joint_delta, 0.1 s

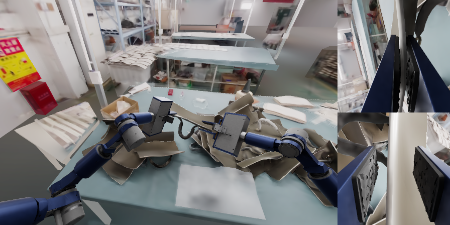R joints -69 50 70 -123 53 51 -41, 576 -162 317, 70 61 -37, 68 -41 61, 30. L joints -120 -102 144 -98 6 67 68, 644 -22 337, 71 -53 -46, -33 33 -88, 4. Torso joints 600. Base. Camera 114 2 753, 79 0 -61, 0 -100 1

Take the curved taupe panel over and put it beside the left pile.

R499490507491506502506509 L500500500500500500500496 B500500500
